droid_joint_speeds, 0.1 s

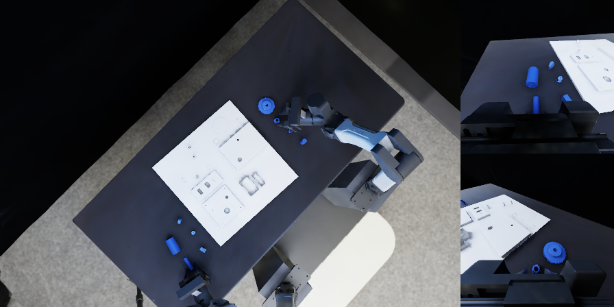R joints -5 104 45 20 -34 -23, 418 -208 28, 70 50 -52, 58 -82 -1, 37. L joints 46 99 37 11 49 42, 309 412 12, 83 -23 -51, -25 -97 3, 32. Camera 402 99 1428, 5 -6 -100, -75 -66 0

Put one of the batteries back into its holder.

[-0.02, 0.00, 0.00, 0.00, -0.01, -0.01, 0.50, 0.01, -0.06, 0.02, -0.01, 0.01, 0.00, 0.56]
